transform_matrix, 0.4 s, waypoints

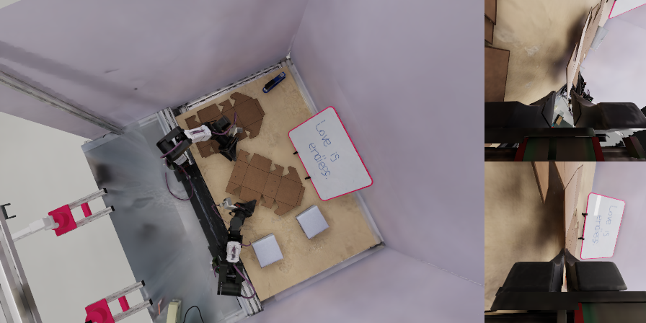R 253 -54 62, 69 59 -42, 45 9 89, 2. L 261 196 66, 32 -81 -50, 45 -34 83, 35. Camera 236 43 1490, 4 8 -100, 89 -45 0
right matrix: -0.560 0.454 0.693 0.253 0.803 0.093 0.588 -0.054 0.203 0.886 -0.417 0.062; gripper: 0.002
left matrix: 0.835 0.450 0.316 0.261 0.486 -0.335 -0.807 0.196 -0.257 0.828 -0.498 0.066; gripper: 0.035

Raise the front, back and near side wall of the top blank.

right matrix: -0.560 0.455 0.693 0.253 0.803 0.093 0.588 -0.054 0.203 0.886 -0.417 0.062; gripper: 0.000
left matrix: 0.840 0.417 0.347 0.286 0.502 -0.358 -0.787 0.170 -0.205 0.836 -0.510 0.063; gripper: 0.031
